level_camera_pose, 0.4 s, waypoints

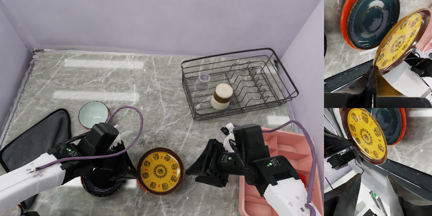R 107 672 167, -65 72 25, 67 70 -25, 44. L -68 721 177, 62 78 14, 75 -63 20, 3. Camera 827, 2 87 49, 100 -2 0
R527668292435572525567570475044 L483680294562578514575437520003

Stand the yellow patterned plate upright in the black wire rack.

R527669292435573524567569473044 L485676296567573515571432518000
